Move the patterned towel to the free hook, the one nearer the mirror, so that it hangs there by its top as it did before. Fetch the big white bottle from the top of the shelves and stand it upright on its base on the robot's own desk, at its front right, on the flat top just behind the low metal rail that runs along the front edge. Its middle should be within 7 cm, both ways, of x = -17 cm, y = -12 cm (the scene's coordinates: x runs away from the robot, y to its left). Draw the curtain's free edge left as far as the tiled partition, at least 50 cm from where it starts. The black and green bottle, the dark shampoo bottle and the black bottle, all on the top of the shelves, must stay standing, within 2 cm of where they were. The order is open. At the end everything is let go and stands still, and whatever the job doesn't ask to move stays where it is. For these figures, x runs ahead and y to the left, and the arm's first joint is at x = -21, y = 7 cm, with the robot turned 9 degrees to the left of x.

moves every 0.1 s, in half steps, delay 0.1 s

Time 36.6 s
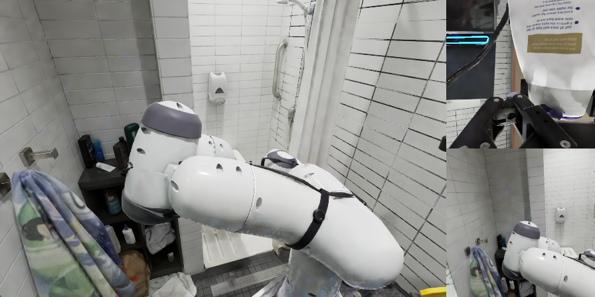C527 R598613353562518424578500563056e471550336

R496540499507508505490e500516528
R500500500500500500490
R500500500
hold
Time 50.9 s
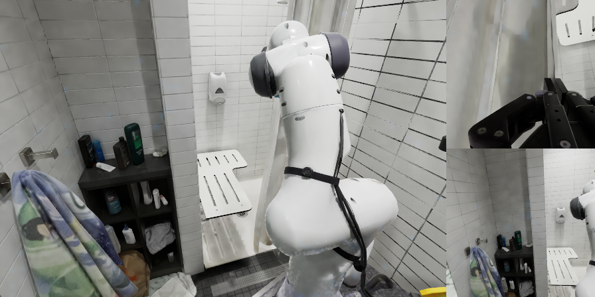C527 R576578537512577563401502515004e540515384

R338496414
R338496416
R339496419500498504497
R340496421502496505497
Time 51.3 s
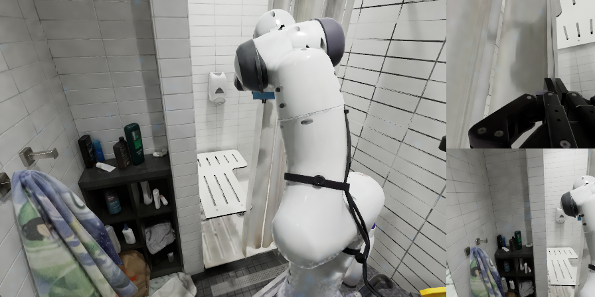C527 R550578528512577563401503516004e531509374

R341496424502496505497
R345494425502496505497
R346494428500496504497e486472438
R345494430500496504497e488476444
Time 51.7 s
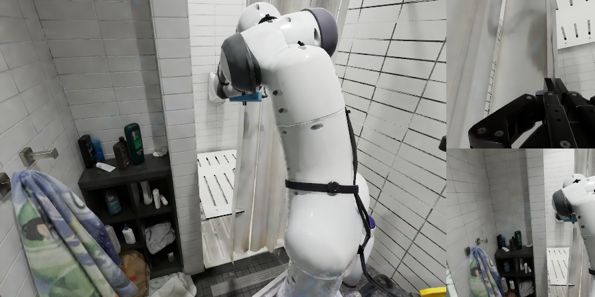C527 R525578520512577563401503516004e524506366

R349494431500496506497
R352494433498496506497
R362494435498496506497
R371494440496498505497
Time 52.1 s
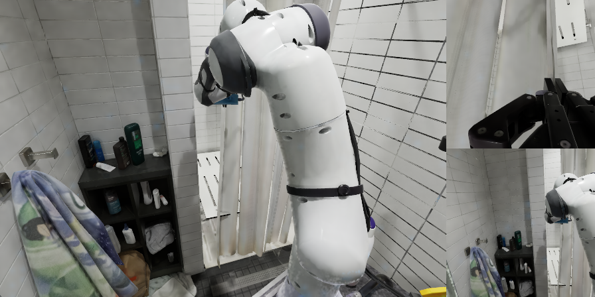C527 R500578512511576564401502515003e518505360

R387494449
R399494457
R419494470
R437494479
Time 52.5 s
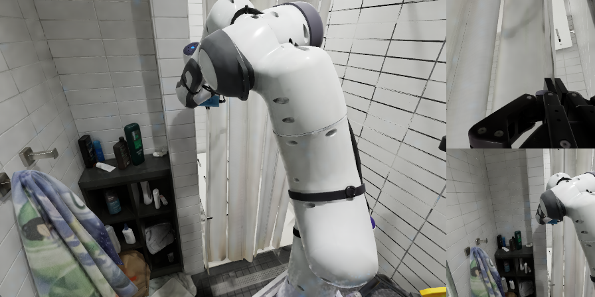C527 R481578504509577563401500514003e514505355

R464494492
R485494500
R499494504
R502494505
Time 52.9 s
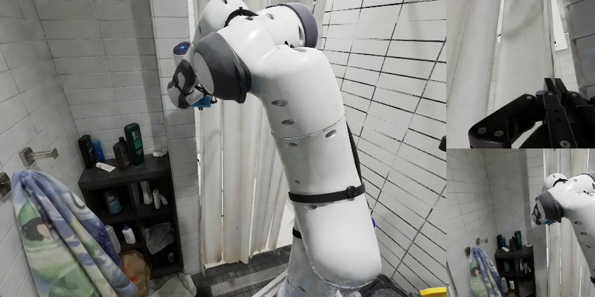C527 R475578502509577563401500514004e512506354

R503494503
R503494503
R503494503
R501494503
R501494503
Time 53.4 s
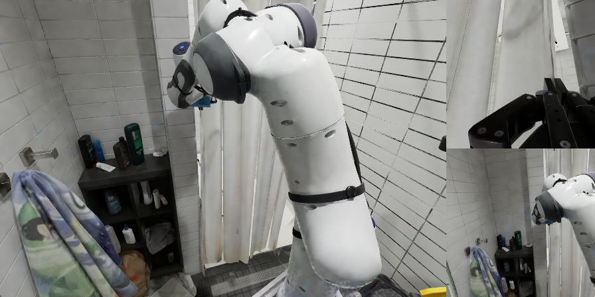C527 R475578502509577563401500515004e512506354

R499494502
R499494504
R499494504502498501523
R499494504502498501523
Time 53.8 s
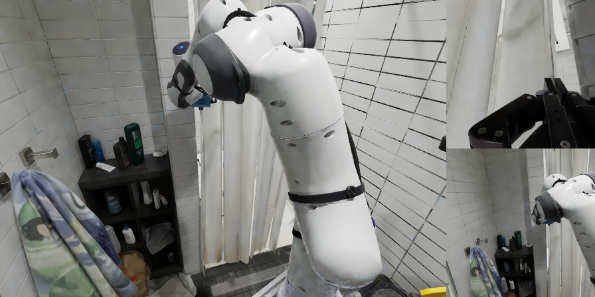C527 R475578502510577563401501515003e512506354

R499494504502498501523
R497508497500498500510
R497522490
R498524488
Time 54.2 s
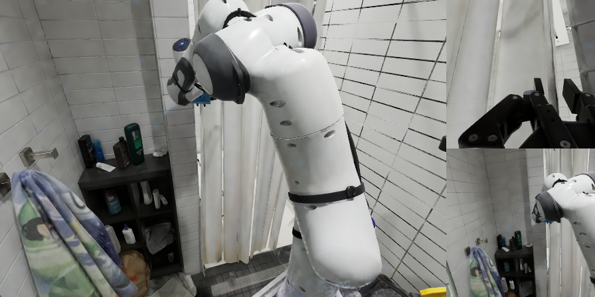C527 R475574504510576564401500515026e512506354

R500524489
R501518492
R500510494
R500504496
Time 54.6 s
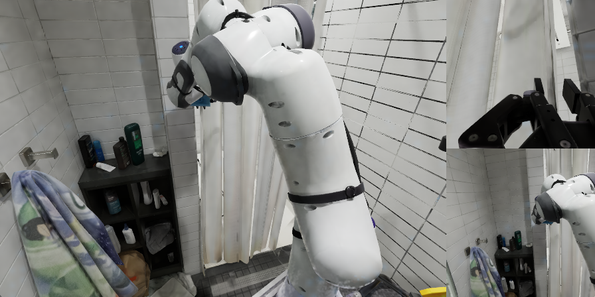C527 R475577503510576564401501515026e511506354

hold
R496496483
R495494470
R494490455
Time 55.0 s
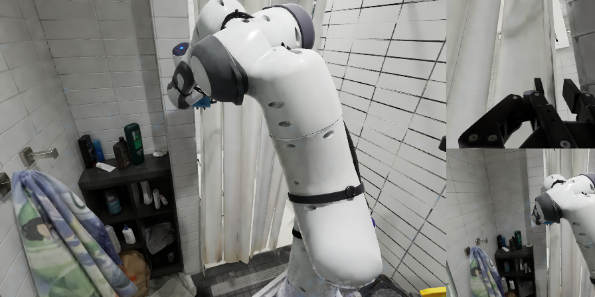C527 R475578503510576564401501514026e511506354

R496484440
R497476426
R497472415496502505500
R499470405495502507500
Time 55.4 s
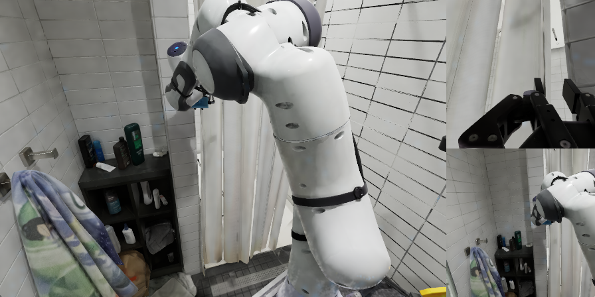C527 R473576497511575565401503513026e514504349

R501468401493502508500
R502474413493502508500
R504482426490502509500
R504492452492502510500
